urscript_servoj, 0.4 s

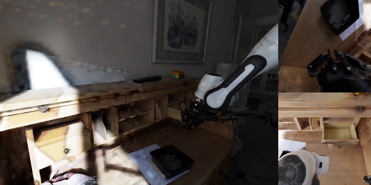R joints -29 5 25 -141 -5 166 54, 566 -26 164, 34 -1 -94, 75 61 27, 22. Camera 179 679 539, 75 -63 -21, -65 -76 0
servoj([-0.4975, 0.0835, 0.4349, -2.4606, -0.0861, 2.8961, 0.9355])
rq_move(188)

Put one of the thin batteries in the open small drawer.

servoj([-0.3601, 0.1890, 0.3823, -2.3505, -0.1591, 2.7573, 1.4301])
rq_move(186)
